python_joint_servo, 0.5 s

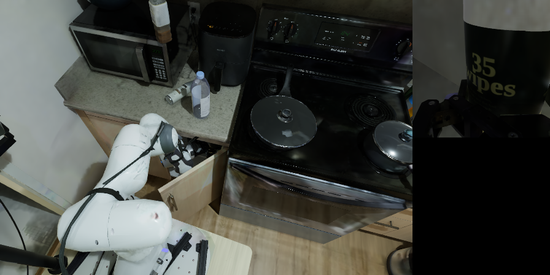R joints 21 96 -10 -70 -111 114 -8, 661 -68 -273, 71 -68 -15, -69 -72 0, 88. Camera -63 -241 892, 52 17 -83, 32 -95 0
arm.servo_j([0.360, 1.673, -0.179, -1.225, -1.936, 1.984, -0.131])
arm.gripper.move(0.088)

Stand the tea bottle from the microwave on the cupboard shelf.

arm.servo_j([0.430, 1.632, -0.104, -1.307, -1.820, 1.874, -0.148])
